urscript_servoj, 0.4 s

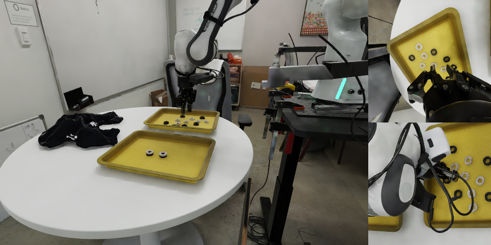R joints 14 45 -11 -113 14 155 20, 587 25 70, -2 -3 -100, 43 90 -3, 38. Camera 403 872 342, 21 -91 -36, -97 -22 -1
servoj([0.2525, 0.7837, -0.1853, -1.9646, 0.2395, 2.7102, 0.3567])
rq_move(139)

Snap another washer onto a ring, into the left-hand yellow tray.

servoj([0.1462, 0.7775, -0.1566, -2.0139, 0.2846, 2.7810, 0.2770])
